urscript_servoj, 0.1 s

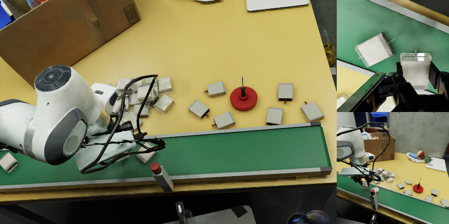R joints 52 35 -39 -131 48 153 -44, 510 61 89, 2 -1 -100, -30 95 -2, 40. Camera 109 -225 871, 53 16 -84, -6 -97 -22
servoj([0.8995, 0.6135, -0.6805, -2.2871, 0.8401, 2.6645, -0.7680])
rq_move(139)

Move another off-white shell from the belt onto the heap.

servoj([0.7899, 0.6877, -0.6529, -2.0302, 0.6876, 2.4930, -0.9932])
rq_move(253)
